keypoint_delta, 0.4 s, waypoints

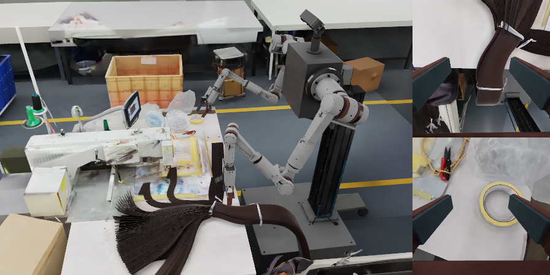R -43 1217 2051, -51 82 -24, -43 -1 90, 78. L 92 1110 1156, 0 100 2, -14 -2 99, 78. Base. Camera 1277, 0 56 83, 100 0 0

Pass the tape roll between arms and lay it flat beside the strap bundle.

R498508500496499503500499495 L500500500 B500500500
